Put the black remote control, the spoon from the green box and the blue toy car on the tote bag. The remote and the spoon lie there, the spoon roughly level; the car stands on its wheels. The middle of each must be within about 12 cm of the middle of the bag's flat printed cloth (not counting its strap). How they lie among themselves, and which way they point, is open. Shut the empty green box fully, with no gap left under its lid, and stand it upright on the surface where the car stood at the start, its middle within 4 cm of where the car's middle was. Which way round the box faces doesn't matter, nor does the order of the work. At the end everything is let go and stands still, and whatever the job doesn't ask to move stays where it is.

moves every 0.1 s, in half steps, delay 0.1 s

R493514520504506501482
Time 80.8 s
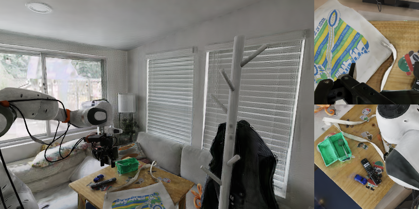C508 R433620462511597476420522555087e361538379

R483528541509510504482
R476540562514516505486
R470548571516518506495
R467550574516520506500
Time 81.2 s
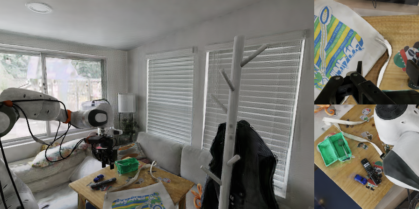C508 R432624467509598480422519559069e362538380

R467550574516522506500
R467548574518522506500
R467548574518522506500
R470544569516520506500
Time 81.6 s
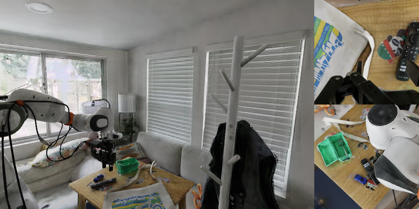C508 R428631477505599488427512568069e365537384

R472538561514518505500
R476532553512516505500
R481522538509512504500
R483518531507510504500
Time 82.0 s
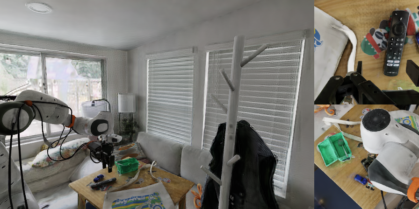C508 R425637485502600494432506574069e368537388

R484514527507510502500
R483514525507508502500
R483514525507508502500
R483514523505508503500
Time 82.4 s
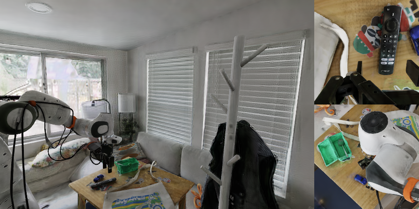C508 R424639489502600497435503576069e369537389

R485512522505508503500
R485512522505508503500
R486510520505506503500
R487506514505506503500
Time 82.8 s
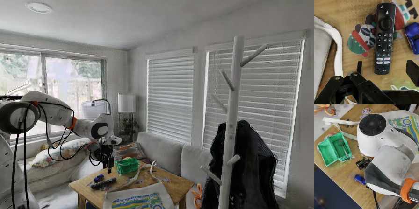C508 R423640491501600499437502577069e370537390

R490504509
R489502507
R491502504
R491500504
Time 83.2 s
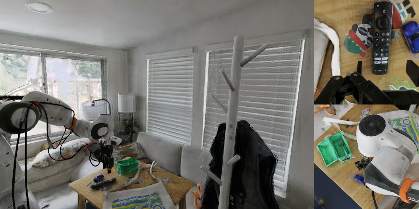C508 R422641492501600500437501578069e370537391

R493500504
R494500501
hold
hold
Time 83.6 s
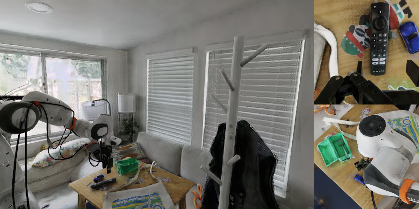C508 R421641493500600501438500579069e370537391

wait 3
R501528498
R501556496
R501580496
R500592498
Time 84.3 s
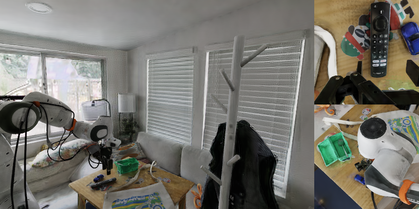C508 R421645493500600501439499579069e371537392

R502584500
R502574501
R505548503
R507526502
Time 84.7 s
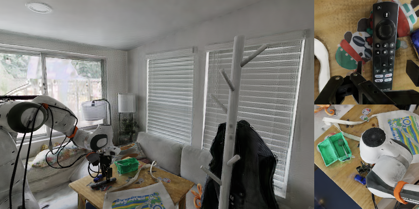C508 R420657492499600501439498579069e373537395

R507510502
R509502502
R509502502497500497460
R509502502497500497460
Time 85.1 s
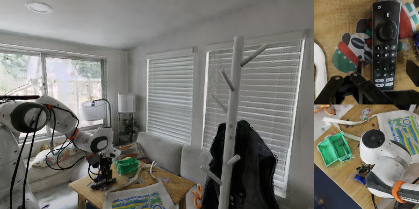C508 R420659492499600502439498579067e375537396

R509502502497500497460
R509502502498498499460
R507502502498498499460
R507500502498500500463
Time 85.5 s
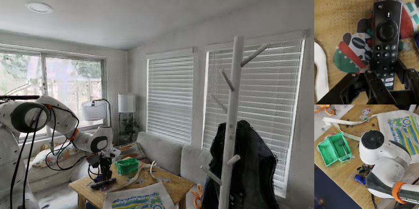C508 R421659492500600501439499579037e375537397

R505500503498500500463
R502500501498500500463
hold
hold
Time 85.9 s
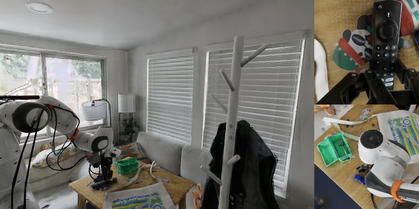C508 R421659493500600501439500579036e375537397

R497500497
R497500495
R497476495
R497450495
R499426496
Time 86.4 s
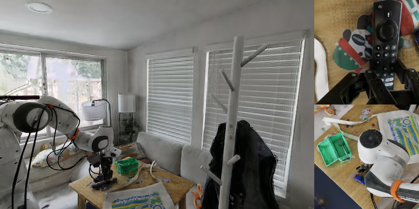C508 R421658493500600500439500579036e375537397

R500408498
R499424496
R497448495
R494470493
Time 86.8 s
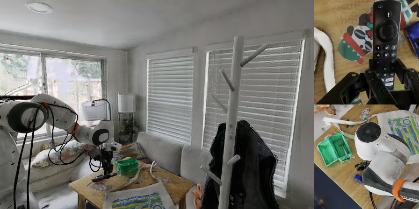C508 R422649493501600498439502579036e373537395

R494484493
R495490495
R495494497
R493496498
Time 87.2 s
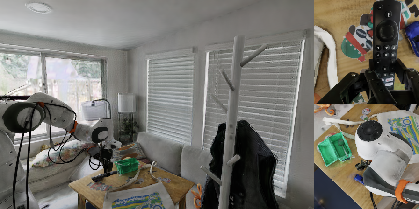C508 R422647493501600499439501580036e372537393

R493500498
R495502497
R496502499
hold
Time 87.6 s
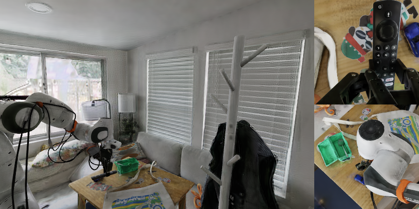C508 R421646492500600499439500579036e371537393

hold
hold
hold
hold
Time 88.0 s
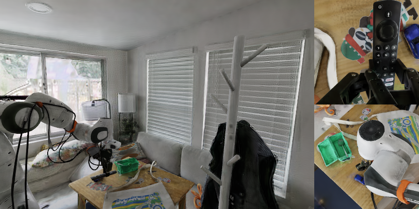C508 R421646492500600500439500579036e371537392

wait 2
R520500483502484500490
R538500462502470500490
R552498444502458500490
R560498434502452500490
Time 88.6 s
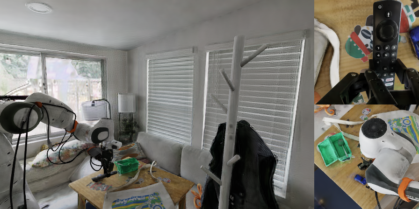C508 R424647490499600500432500573036e371537391

R559496432502448500490
R559496432501448498490
R559496430500446498490
R559498430499446496490
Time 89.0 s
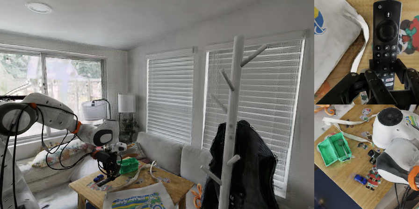C508 R432646480498600501416498554036e370537387

R562498427499446494490
R566498424497446495490
R567496423496446493490
R569496423496446493490
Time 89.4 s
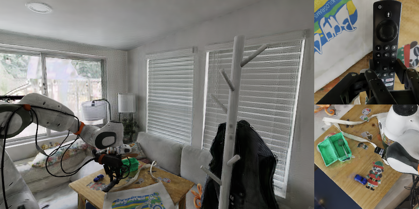C508 R440646471497600502405497530036e370537384

R567496423496446493490
R567496421497446495490
R566496424497444495490
R564498426495444495490
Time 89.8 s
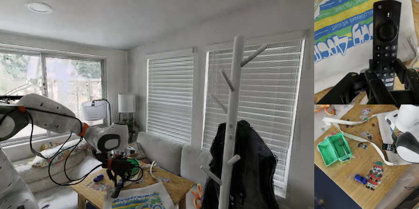C508 R449646461497600503400497503036e370537381

R559506432494446493490
R552514437494448493490
R542528452494464493490
R534536465494478493490
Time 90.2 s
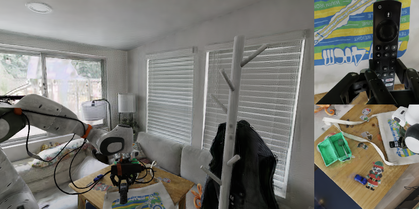C508 R456647452497600502403498477036e372537379

R529540476494490493490
R527538483494494493490
R528534487494496493490
R526528489494498493490
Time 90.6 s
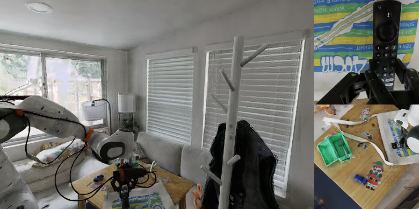C508 R457651449497600502404498471036e373537379

R526526489495498495490
R524526490495498495490
R525526492497498495490
R523522492496498493490
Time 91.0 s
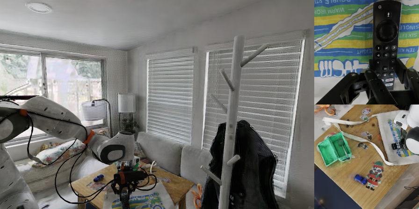C508 R458654449497600502404498471036e374537381

R521516493496498493490
R521510493497498495490
R521506493497498495490
R521504495497500495490
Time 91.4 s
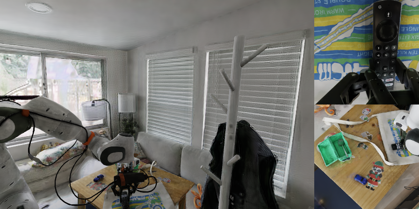C508 R458656449497600502404498471036e375537382

R519504493495500495517
R514504497495500497517
R508502500498500499517
R505500503498502499511
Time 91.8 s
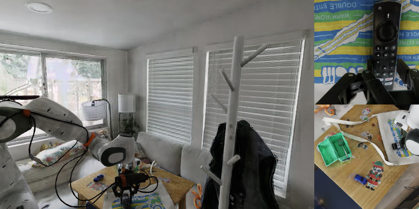C508 R460657447499600501405500470047e376537382

R503498503
hold
hold
hold
